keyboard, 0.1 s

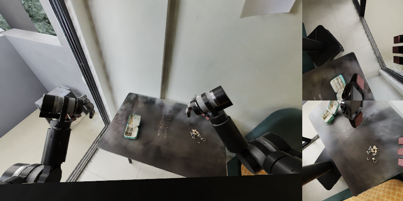R 274 681 493, -32 59 74, 63 71 -30, 117, tips -38 84 166, 68 210 227, 65 238 202, 63 257 170. L -408 687 486, 35 65 67, 73 -64 24, 117, tips -34 -91 164, 54 -218 212, 48 -244 186, 47 -262 154. Base. Camera 924, 0 73 69, 100 -1 0

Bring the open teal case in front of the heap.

R> a6 f1 s2 e1 j1 L> d3 f1 l1
